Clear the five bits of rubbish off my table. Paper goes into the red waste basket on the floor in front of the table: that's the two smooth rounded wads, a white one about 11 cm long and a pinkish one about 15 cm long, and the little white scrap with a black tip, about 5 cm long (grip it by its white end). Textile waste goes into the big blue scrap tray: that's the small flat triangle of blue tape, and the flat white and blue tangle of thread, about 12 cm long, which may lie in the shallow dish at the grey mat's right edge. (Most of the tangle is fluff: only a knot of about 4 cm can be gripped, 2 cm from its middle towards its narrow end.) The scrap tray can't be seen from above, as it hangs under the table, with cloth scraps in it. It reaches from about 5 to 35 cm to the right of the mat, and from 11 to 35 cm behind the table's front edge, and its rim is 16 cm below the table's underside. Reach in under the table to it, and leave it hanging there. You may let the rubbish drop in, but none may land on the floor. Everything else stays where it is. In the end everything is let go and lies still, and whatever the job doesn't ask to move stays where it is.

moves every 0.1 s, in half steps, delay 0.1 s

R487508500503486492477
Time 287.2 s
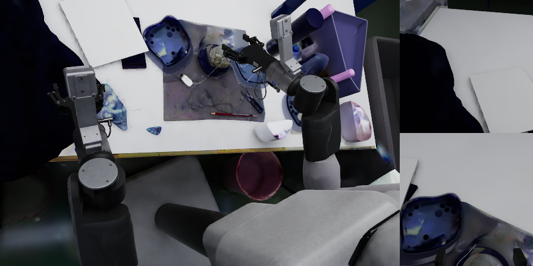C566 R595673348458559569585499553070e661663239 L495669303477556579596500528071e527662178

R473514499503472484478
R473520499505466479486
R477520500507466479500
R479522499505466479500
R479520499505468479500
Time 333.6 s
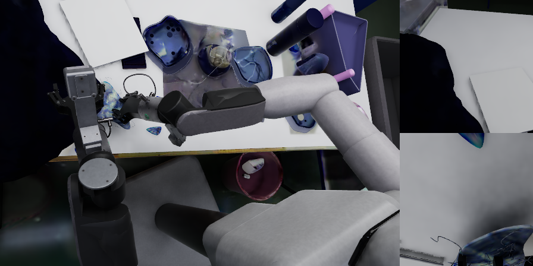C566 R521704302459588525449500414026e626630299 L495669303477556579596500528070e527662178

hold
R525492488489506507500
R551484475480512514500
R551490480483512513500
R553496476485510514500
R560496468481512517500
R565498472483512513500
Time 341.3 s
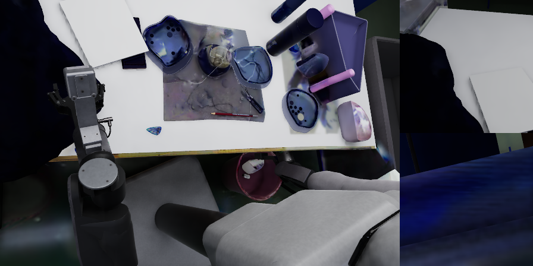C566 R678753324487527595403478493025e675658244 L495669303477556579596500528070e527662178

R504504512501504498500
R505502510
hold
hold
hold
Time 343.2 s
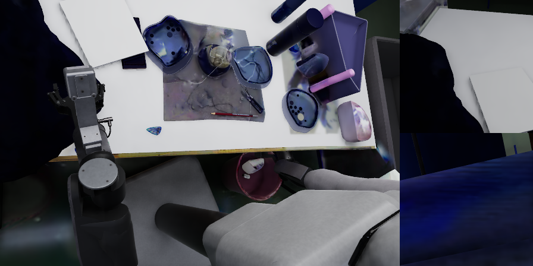C566 R679754326489526596402479495053e672659245 L495669303477556579596500528070e527662178

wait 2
R486498474496490505485
R470496445491480507485
R483498452492484504490
R481494451492484504500
R468488445491478507500
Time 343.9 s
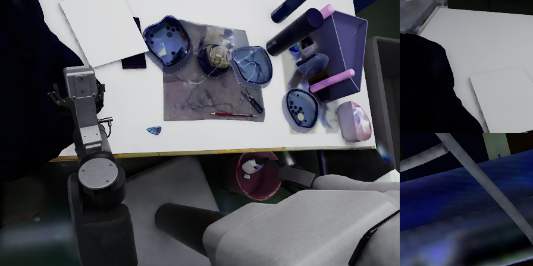C566 R675753319479530593404474486039e680655241 L495669303477556579596500528070e527662178

R480492453492484506500
R482490454490484503500
R468484446488480504500
R478486454490484505500
R474484453490484505500e538464483
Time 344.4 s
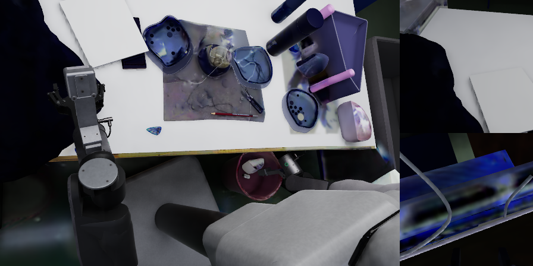C566 R668750307463536586409468474039e691647239 L495669303477556579596500528070e527662178

R466478446488480504500e543456487
R475478449488484504500
R471478450487482502500
R460476444484478503500
R466476452488482504500
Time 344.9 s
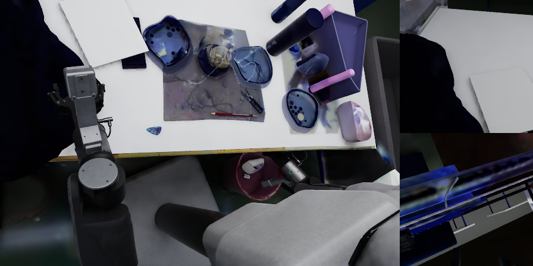C566 R659746295449543575415462464039e700638238 L495669303477556579596500528070e527662178

R467476455489484502500
R459474448487480502500
R471480462489486500500e520468505
R468480464489486500500e517470506
R459474458487484500500
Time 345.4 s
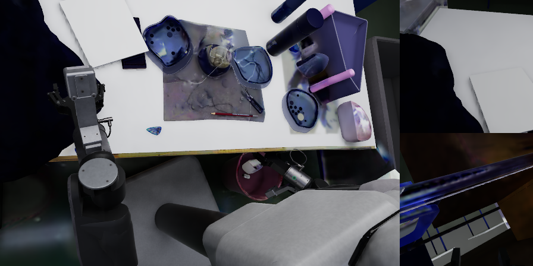C566 R650740284438549562422456456039e706629242 L495669303477556579596500528070e527662178

R469480468492486499500
R467478467492486499500
R454474461487484500500
R461476467489486500500
R461476467490486499500
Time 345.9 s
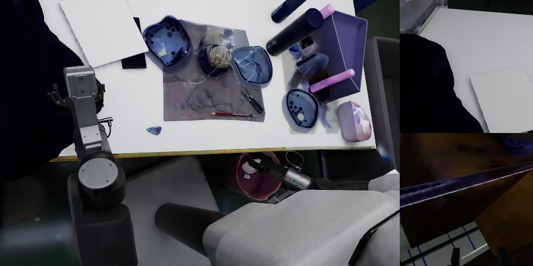C566 R640735275431554548427452451039e709622247 L495669303477556579596500528070e527662178

R452472462489482496500
R449470463490482499500
R447468469490482499500
R443468470491482497500
R438462470491482497500
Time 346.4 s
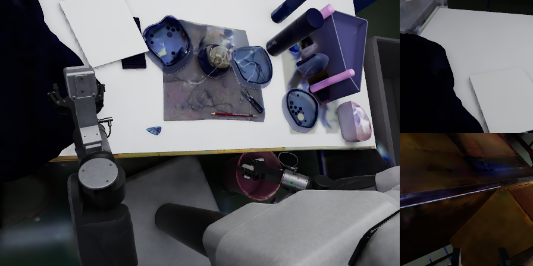C566 R628729267427561532433449445039e710616253 L495669303477556579596500528070e527662178

R460474480494488498500
R460472486497488497500
R449468482494484494500
R434456483493480495500
R454468492497486497500
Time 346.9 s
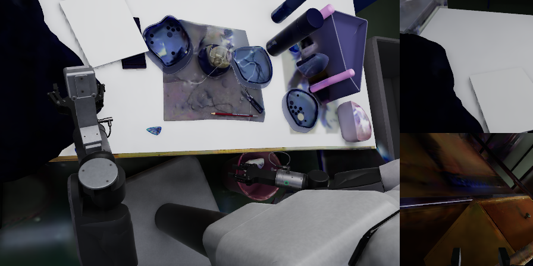C566 R616722260427566518439448440039e710613258 L495669303477556579596500528070e527662178

R440458496498482495500
R417444488496472488500
R394426501500468489500
R390424511502466488500
R401436523505470491500
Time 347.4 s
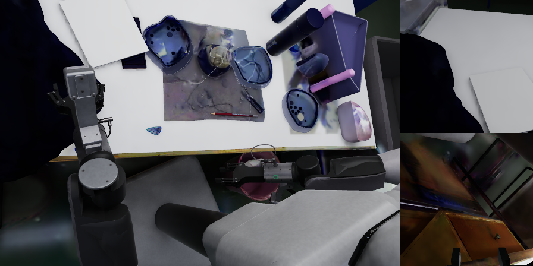C566 R599712256434575498448452430039e708616261 L495669303477556579596500528070e527662178

R412446535508474494500
R431462533506480494500
R431472542509478493500
R430484548510474489500
R438486544509482493500
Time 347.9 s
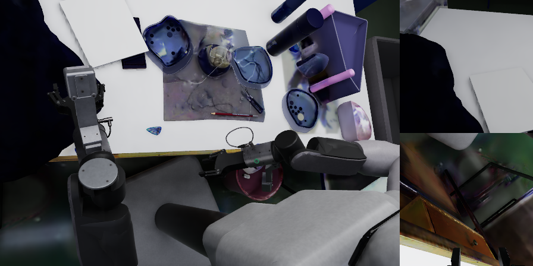C566 R583704262446583486461460417039e696635264 L495669303477556579596500528070e527662178

R441490543509482493500
R443500544509476486500e406530575
R448496539510482491500e423508575
R452498547515480486500
R450502546515476480500
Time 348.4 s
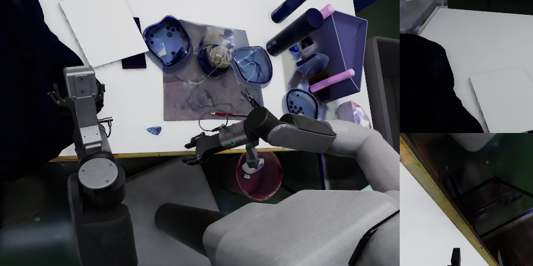C566 R570704271458589483473469409039e675644278 L495669303477556579596500528070e527662178

R458496542513482488500e425450595
R461496546515482486500e421440583
R462504542515480480500
R464498536515484486500
R472498531515488486500e427444545
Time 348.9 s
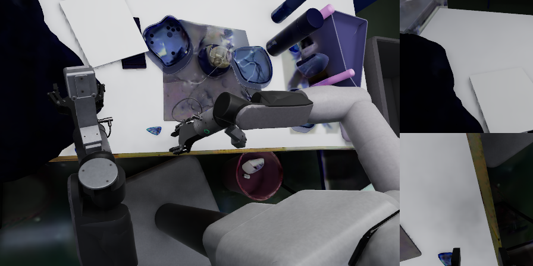C566 R560704279475596486485482403039e654633298 L495669303477556579596500528070e527662178

R478502526514488484500e422438541
R474498531515486486500
R481498523510490489500
R485500514508492490500e449458514
R488502515510492491500e450454515
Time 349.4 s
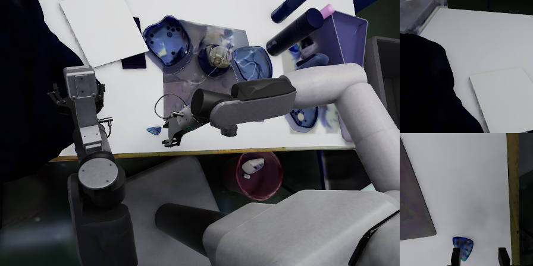C566 R555705284487599492493491401039e638622305 L495669303477556579596500528070e527662178

R488500517510494491500
R488500515508494490500
R487500512508494490500e451460502
R490500511507494492500e453456503
R494498513508496496500
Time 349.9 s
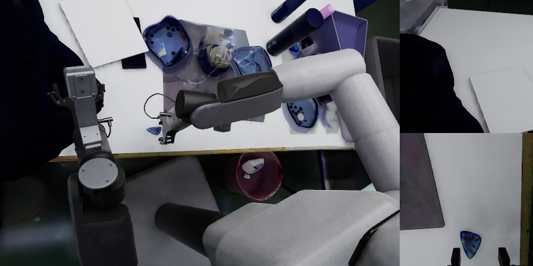C566 R553705286496600497498497400039e627614306 L495669303477556579596500528070e527662178

R497498508
hold
hold
hold
R502508501501498498500
R502514501
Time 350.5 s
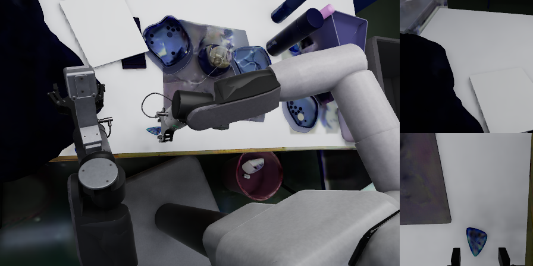C566 R552705288497600500500500400039e624610307 L495669303477556579596500528070e527662178

R503516499499496497500
R503516499e478472501
R501516498499496497500e472460501
R503512510505494498500
R500514506
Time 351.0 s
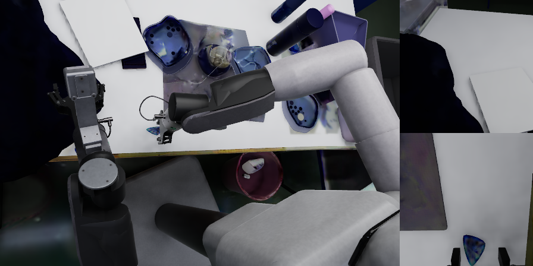C566 R552708287499600499503499400039e620607306 L495669303477556579596500528070e527662178

R502514501501498498500e478476497
R503514499e474468495
R501512509
R500514506
R499510502
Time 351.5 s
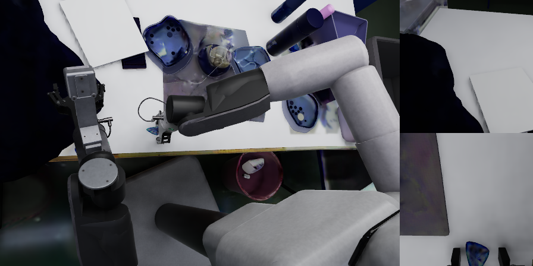C566 R552712288500600500504500400039e616603306 L495669303477556579596500528070e527662178

R501506498e484480497
R501504498e482474496
R500502506
R501504503
R499504502
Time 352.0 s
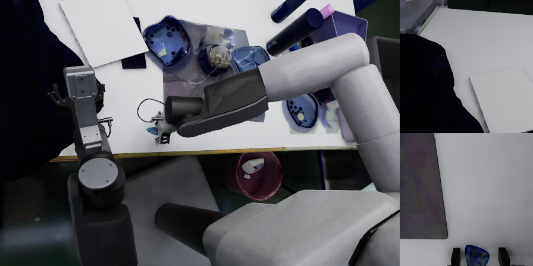C566 R552713288500600500504500400039e614601305 L495669303477556579596500528070e527662178

R500506500
R500506500
R503506499e491490497
R500500500
hold
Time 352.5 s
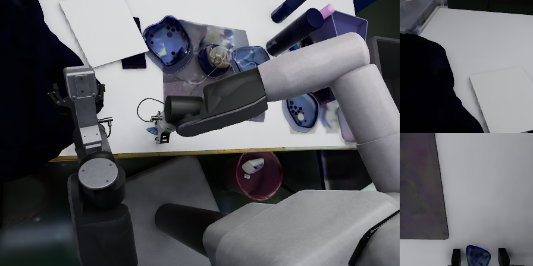C566 R552713288500600500504500400039e613600305 L495669303477556579596500528070e527662178

hold
hold
hold
R501502498500500500490
R501504498500500500490
R500504500500500500493
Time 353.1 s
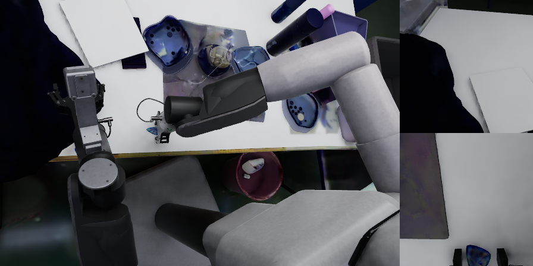C566 R552714288500600500504500400033e612600304 L495669303477556579596500528070e527662178

R500504500
R502504501
R502506501
R502506501
R502506501
R502506501
R502504501
R502504501
R502506501
R502506501
R502506501
R502506501500500500490
R502504501500500500490
R502502501500502500494
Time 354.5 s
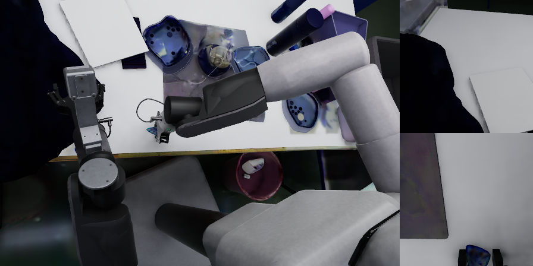C566 R552714288500600500504500400024e612600304 L495669303477556579596500528070e527662178

hold
hold
hold
R502496501
R503488499
R500474500
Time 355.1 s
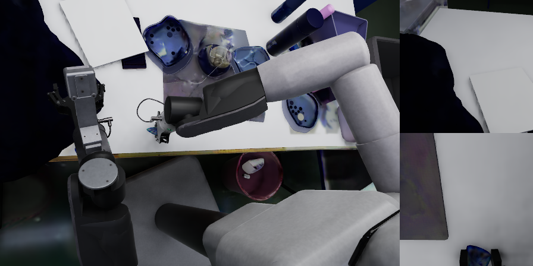C566 R552714288500600500504500400023e613599304 L495669303477556579596500528070e527662178

R497464501
R497458503
R497456501
R497472501e498470499
R497488501e494482498
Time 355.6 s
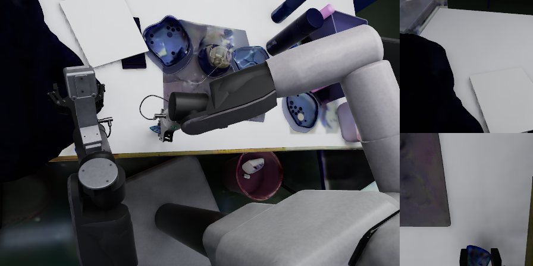C566 R552706288500600500503500400023e614594305 L495669303477556579596500528070e527662178

hold
hold
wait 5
R504496495496500505500
R508494488493502508500
R510492489492506510500
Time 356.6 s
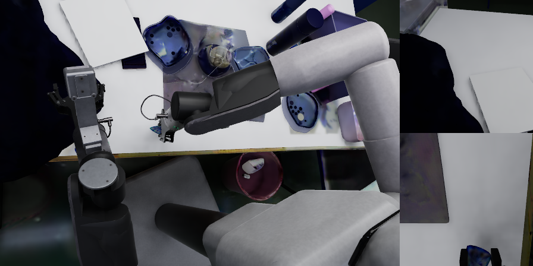C566 R553705287498600498504499400023e615592306 L495669303477556579596500528070e527662178

R509490486492506512500
R511490487492506512500
R511490487492506512500
R511492487492508512500e535492510
R511494487492508512500e535494508
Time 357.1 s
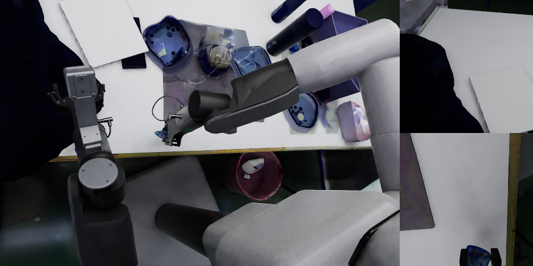C566 R555703283487599491499491400023e625592309 L495669303477556579596500528070e527662178

R517496489492508510500
R517496487490508509500
R519498483490508509500
R519500483492508510500
R519500481492508510500
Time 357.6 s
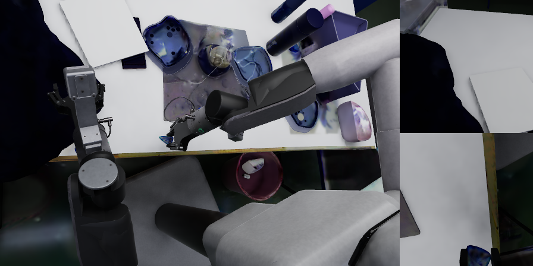C566 R558701279477596485494484402023e634592311 L495669303477556579596500528070e527662178

R521500482492508510500
R521502482492510510500
R521502482491510507500
R522502480493508508500
R522502480493508508500
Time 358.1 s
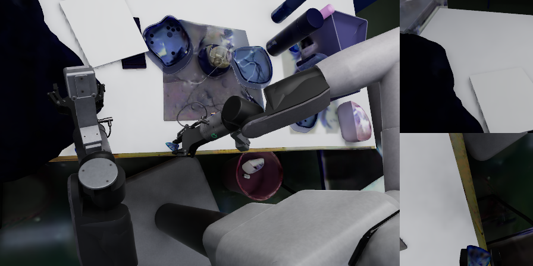C566 R562701274467593481489477403023e645594311 L495669303477556579596500528070e527662178

R524504479493510508500
R524502481493510508500
R527502478494510506500
R524502479495510507500e550524490
R524504479495510507500e551528488
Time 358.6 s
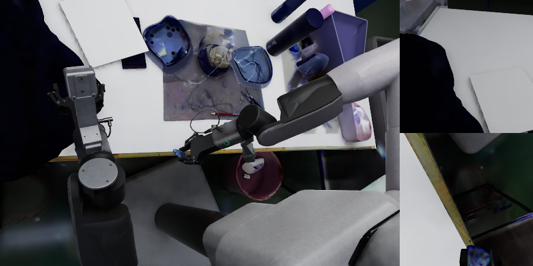C566 R567701269459589480483471406023e654597310 L495669303477556579596500528070e527662178

R522502478493512508500
R522502478495512507500
R527504478496510505500
R528504476495510507500
R526506479496512505500e550526479
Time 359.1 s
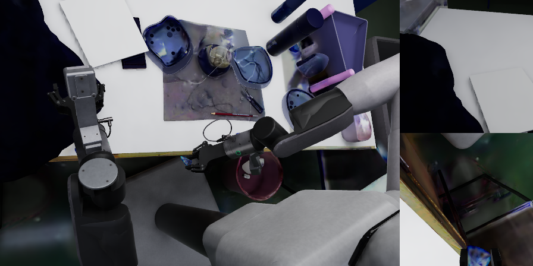C566 R572701264451585481478467408023e665602307 L495669303477556579596500528070e527662178

R528510480497510503500e548528477
R526508481496510505500
R526510481496512505500
R529514483497512503500
R529514483499512502500
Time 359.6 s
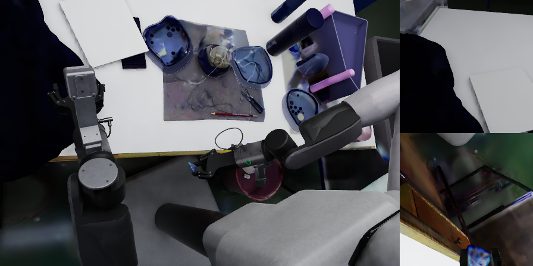C566 R578703259445582484471463411023e675607302 L495669303477556579596500528070e527662178

R531516485499512502500e542524470
R529518485497510501500e545526467
R529520489497512501500
R526518492499512502500
R525516494500510500500
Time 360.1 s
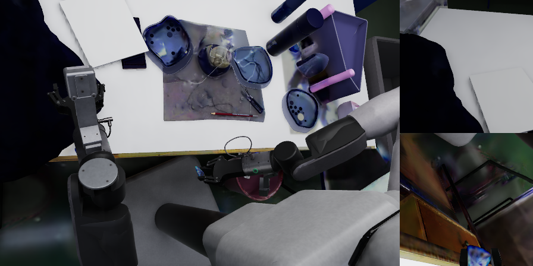C566 R584707257441580489464463414023e683611297 L495669303477556579596500528070e527662178

R521514495500508500500
R511510498e519510481
R511510498e519512481
R512510502502506501500
R516512503502506501500
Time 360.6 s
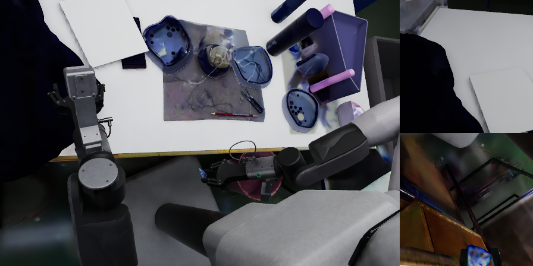C566 R587709255440580492461463416023e687613293 L495669303477556579596500528070e527662178

R516514501500506500500
R512512502
R508508501
R506504502
R505504504
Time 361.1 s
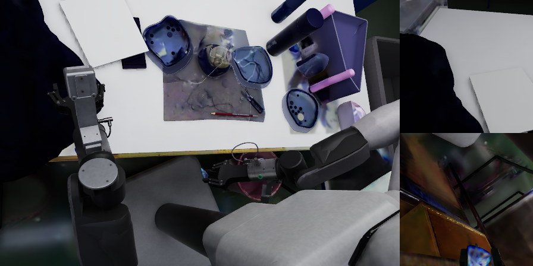C566 R589710255440580494459463417023e688613292 L495669303477556579596500528070e527662178

R503504503
R503504503
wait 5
R510508501502504501500
R519516500502508501500
R527522495503508499500
R527522497502508501500
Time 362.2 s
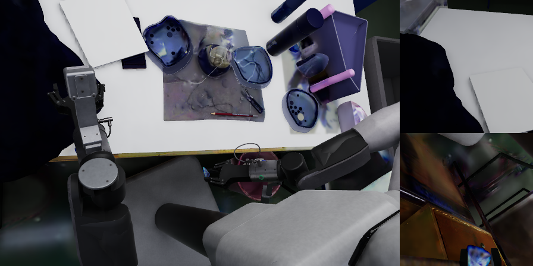C566 R591713256439579498456464418023e689614290 L495669303477556579596500528070e527662178

R528522497502508501500e521508476
R528524497502508501500e521510476
R528522499500510500500
R528520499503510499500
R525520500504508499500
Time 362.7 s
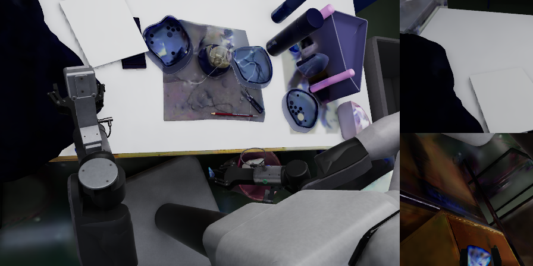C566 R598718257438578505450466421023e693616286 L495669303477556579596500528070e527662178

R527522497502508501500
R527522501502508501500
R530522500503508499500
R531522502503508499500e513506481
R529520502504508501500e514508479
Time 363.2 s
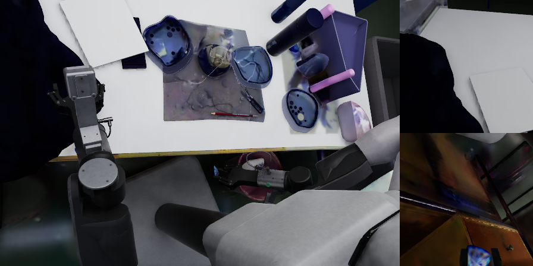C566 R604723258438578512444468424023e694617284 L495669303477556579596500528070e527662178

R528520505504510501500
R528522504503508499500
R528520505504508499500
R528520505504508499500
R527520501504506499500
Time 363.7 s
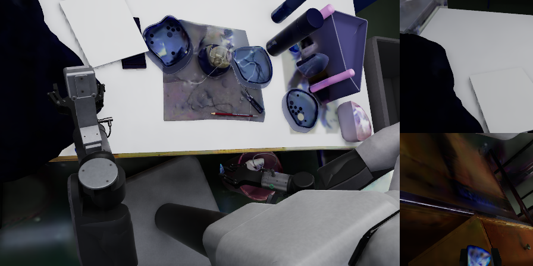C566 R611727260439577521438471427023e696619281 L495669303477556579596500528070e527662178

R526520505504506501500
R528520504504508501500
R528520504504508499500
R529520502504508499500
R528518505506508500500
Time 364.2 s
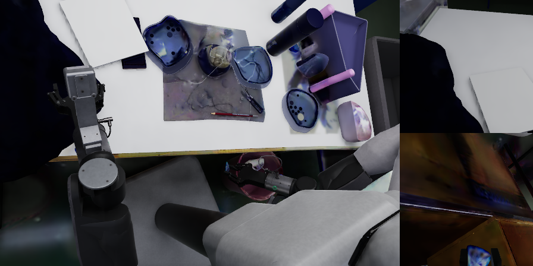C566 R619732262441575529433474431023e696621279 L495669303477556579596500528070e527662178

R528520504506506500500
R527518503504506499500
R528518505504508499500
R527518507506508500500
R529518508506508500500
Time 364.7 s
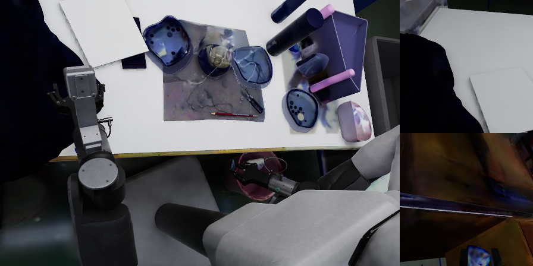C566 R626736265443573538428478434023e696624278 L495669303477556579596500528070e527662178

R527518507506508500500e503514484
R526518509506508500500e504514482
R529518508506510500500
R528516510506510500500
R526516509507508498500
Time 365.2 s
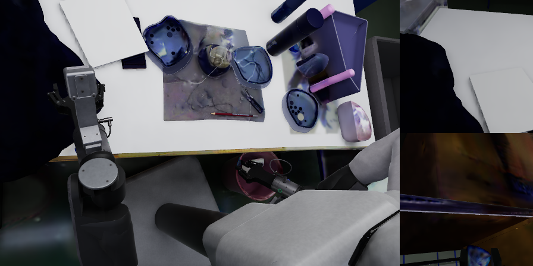C566 R634740268447570547423482439023e696628274 L495669303477556579596500528070e527662178

R528514512507508498500
R526514511506508500500
R525514513509510499500
R523514512507510498500
R519512511507508498500e506512477
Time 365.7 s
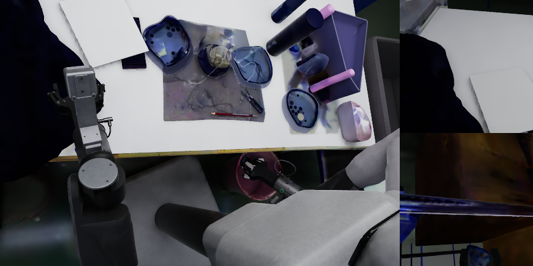C566 R642744272452568556418488445023e695631272 L495669303477556579596500528070e527662178

R522512516507508498500e509510475
R524512515508510496500
R523512514508508496500
R516510516507508498500
R517510519507508498500
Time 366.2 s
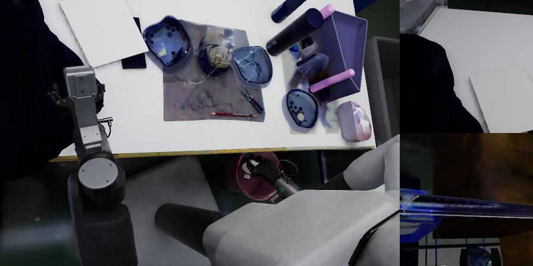C566 R649746276458565564413494450023e695634268 L495669303477556579596500528070e527662178

R514508520508508496500e505508480
R516508520508508496500e506508477
R518508521508510496500
R518510521508510496500
R511508523508508496500
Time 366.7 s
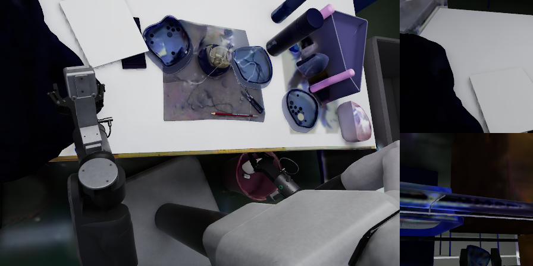C566 R654748281466561571410500457023e695636264 L495669303477556579596500528070e527662178

R512508525508508496500
R512506525510508497500e501510479
R512506525510510497500e502510475
R516508522508510494500
R513506524508510494500
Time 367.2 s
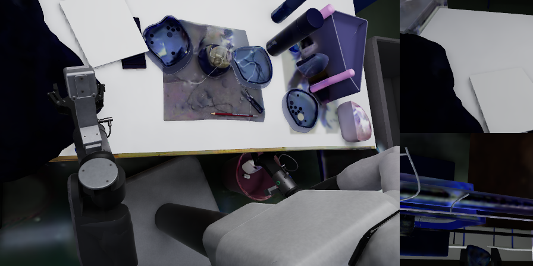C566 R658750288474556578407507464023e695639261 L495669303477556579596500528070e527662178

R512504525508508496500
R510504525508508496500
R512504525510510497500e496512480
R509504524510508497500e496514475
R514506522508508496500
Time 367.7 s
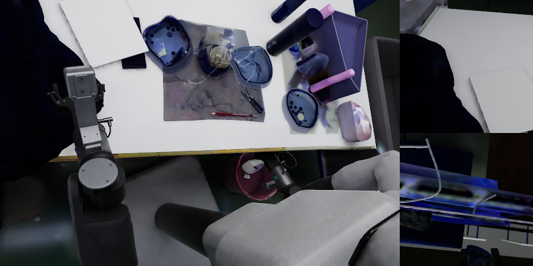C566 R662750294482551584405513472023e693642258 L495669303477556579596500528070e527662178

R514504522508508496500
R512502525508508496500
R510502525510508497500
R510502527509508499500
R508504526507508498500e491512482
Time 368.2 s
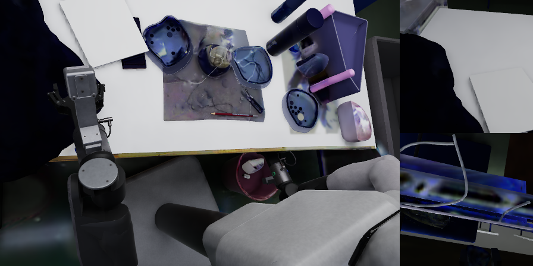C566 R666751300490545589404518479023e691645256 L495669303477556579596500528070e527662178

R510502527508508496500e494512481
R514502522508508496500
R510504520507506498500
R509504522507508498500
R509502524507508498500
